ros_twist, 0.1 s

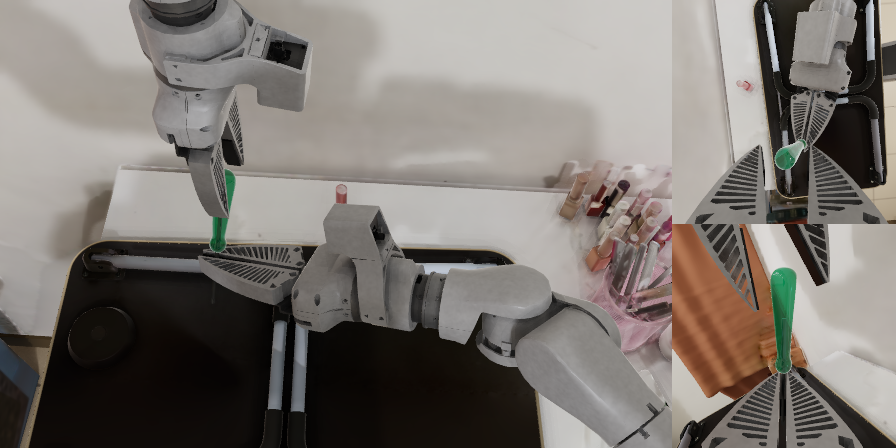R 413 189 115, 21 95 -21, 88 -28 -39, 5. L 453 167 221, -2 0 -100, -100 9 2, 58. Camera 38 26 856, 50 3 -86, 6 -100 0

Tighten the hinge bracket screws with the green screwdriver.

right_twist: {linear: {x: -0.007, y: 0.006, z: 0.004}, angular: {x: -0.42, y: -1.02, z: 0.17}}
right_gripper: {position: 0.000}
left_twist: {linear: {x: -0.119, y: 0.052, z: 0.014}, angular: {x: 0.20, y: 0.12, z: -1.08}}
left_gripper: {position: 0.060}
